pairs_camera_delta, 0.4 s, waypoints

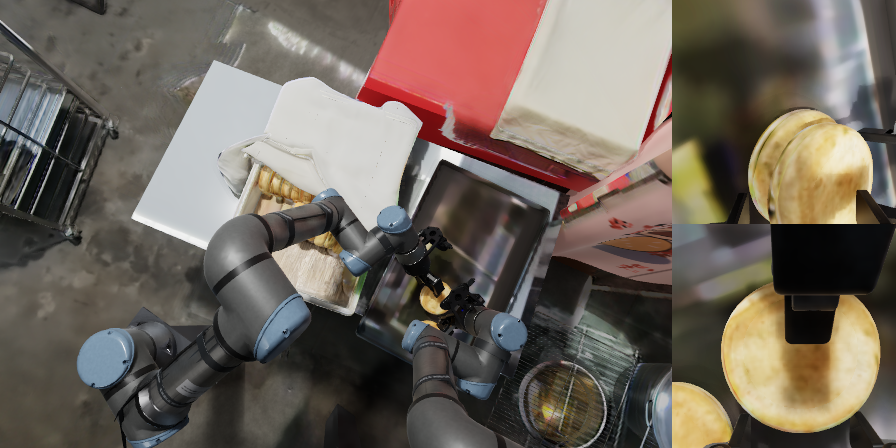R 318 243 1276, -18 3 98, 74 -66 15, 63. L 265 180 1279, 42 62 66, 52 43 -74, 67. Camera 1346, 0 -22 -98

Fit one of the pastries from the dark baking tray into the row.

R: position x=-2 y=-2 z=+2 rotation rx=+0.0 ry=+0.1 rz=-0.1 grip=-1 | L: position x=+3 y=+4 z=+4 rotation rx=-0.1 ry=+0.0 rz=+0.0 grip=+1
